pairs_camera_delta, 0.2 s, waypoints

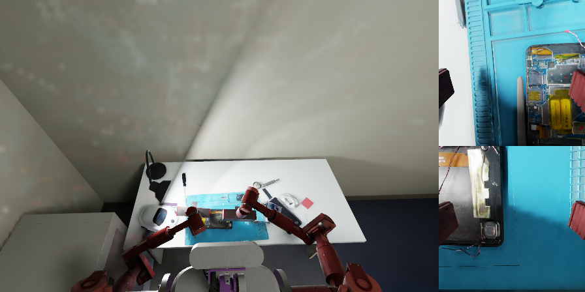R 88 407 1145, -9 47 88, 100 6 7, 92. L -140 375 1161, -7 32 95, 100 8 4, 92. Camera 1159, 1 -68 -73

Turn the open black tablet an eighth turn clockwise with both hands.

R: position x=+0 y=+0 z=+0 | L: position x=-3 y=+3 z=+4 rotation rx=+0.3 ry=-0.5 rz=+0.1
